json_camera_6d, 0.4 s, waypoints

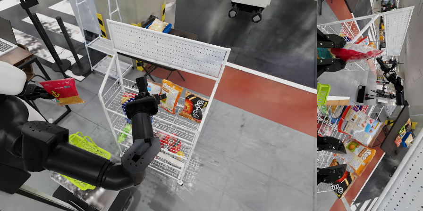R 17 -57 1025, 40 -22 89, 88 -17 -44, 28. L -597 -70 1033, 98 4 19, 8 81 -59, 16. Camera 1043, 0 -62 -79
{"right": {"position": [0.017, -0.057, 1.025], "rotation": [-0.247, -0.961, -0.126, 0.883, -0.169, -0.437], "gripper": 0.028}, "left": {"position": [-0.597, -0.070, 1.033], "rotation": [0.178, -0.591, -0.787, 0.076, 0.805, -0.588], "gripper": 0.016}}

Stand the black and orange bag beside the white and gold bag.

{"right": {"position": [0.077, -0.034, 1.034], "rotation": [0.002, -0.959, -0.283, 0.868, 0.142, -0.476], "gripper": 0.013}, "left": {"position": [-0.597, -0.070, 1.033], "rotation": [0.178, -0.592, -0.786, 0.078, 0.805, -0.589], "gripper": 0.000}}
